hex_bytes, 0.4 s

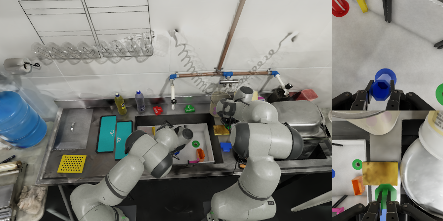R 412 1135 660, 0 100 -1, 100 0 6, 10. L 73 1362 609, -15 96 22, 84 0 55, 33. Camera 1250, 0 83 56, 100 0 0

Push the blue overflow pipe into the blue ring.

800800800800800800FF77EB803869800800800FEF
